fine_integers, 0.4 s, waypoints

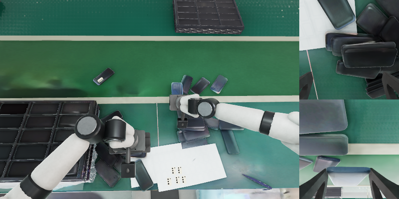R 523 -33 62, 53 -2 -85, 2 100 -1, 53. L 302 180 139, -3 0 -100, 1 100 0, 89. Camera 187 128 754, 45 -3 -89, -4 -100 2
52298,-3344,6194,178,25829,-166,5298,30236,17951,13851,-233,-31161,25,8947

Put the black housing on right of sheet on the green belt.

54291,-1525,6041,1629,25830,-554,4190,30236,17952,13850,-233,-31161,25,8935
